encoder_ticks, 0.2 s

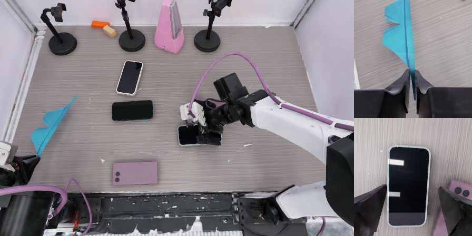R joints 26 93 50 -27 -37 -65, 247 -95 52, -4 66 -75, 99 13 5, 85. L joints 85 63 29 -74 60 116, 138 393 99, 85 -21 -48, -30 -95 -10, 8. Camera 15 -13 709, 38 -1 -92, 0 -100 1
2345,3101,2613,1736,1625,1310,85,3018,2767,2380,1210,2736,3372,8

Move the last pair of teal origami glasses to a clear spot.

2346,3099,2615,1736,1625,1313,86,2895,2754,2443,1107,2699,3365,1
